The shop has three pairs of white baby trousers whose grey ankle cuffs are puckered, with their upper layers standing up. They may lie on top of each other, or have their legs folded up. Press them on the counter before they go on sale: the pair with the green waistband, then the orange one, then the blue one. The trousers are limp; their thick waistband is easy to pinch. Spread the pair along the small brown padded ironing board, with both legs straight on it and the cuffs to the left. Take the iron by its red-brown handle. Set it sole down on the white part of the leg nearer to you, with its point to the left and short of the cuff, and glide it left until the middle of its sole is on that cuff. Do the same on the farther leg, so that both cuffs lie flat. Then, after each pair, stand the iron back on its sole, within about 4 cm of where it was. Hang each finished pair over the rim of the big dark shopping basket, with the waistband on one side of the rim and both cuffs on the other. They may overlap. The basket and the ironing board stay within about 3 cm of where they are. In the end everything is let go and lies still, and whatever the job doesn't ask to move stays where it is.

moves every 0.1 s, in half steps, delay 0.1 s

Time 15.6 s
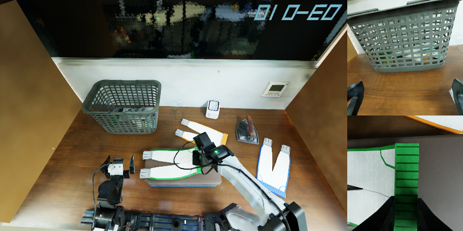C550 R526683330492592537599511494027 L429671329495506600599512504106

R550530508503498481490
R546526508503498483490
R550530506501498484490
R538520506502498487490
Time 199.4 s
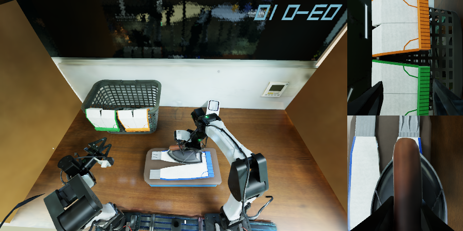C550 R505676341451587500503502600029 L410667347548504587502600494058

R512500500
R512500500
R512500500
R510498498
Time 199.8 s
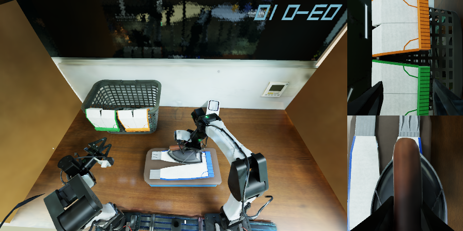C550 R505676341451587500503502600029 L410667347548504587502600494058

R508498499
R504496499
R504496497
R502496500
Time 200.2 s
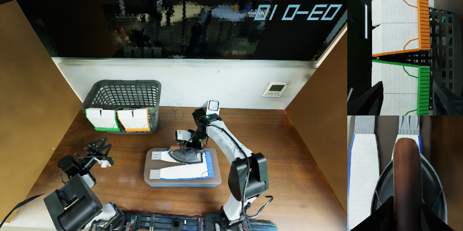C550 R506677341451587500503502600029 L410667347548504587502600494058

R502496498
R502496500
R502496500
R502494500
R502494500
R502494500
R502494500
R498504498
R496512499
R491528495502502502490
R487538496
R485534495500504500490
